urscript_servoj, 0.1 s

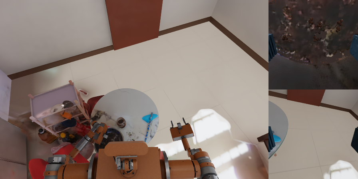R joints 70 -69 -85 -119 14 29 -9, 391 -382 258, 94 2 -35, 13 -95 29, 88. L joints -94 -81 130 -105 -18 104 67, 327 257 57, -12 -8 -99, -93 36 8, 86. Camera -81 -42 1470, 55 1 -83, -3 -100 -2
servoj([1.2193, -1.2095, -1.4777, -2.0712, 0.2360, 0.5142, -0.1623]) # right
rq_move(0) # right
servoj([-1.6387, -1.4088, 2.2693, -1.8346, -0.3210, 1.8090, 1.1706]) # left
rq_move(5) # left

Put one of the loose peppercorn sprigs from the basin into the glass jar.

servoj([-1.6355, -1.3988, 2.2572, -1.8297, -0.3334, 1.7987, 1.2375]) # left
rq_move(6) # left
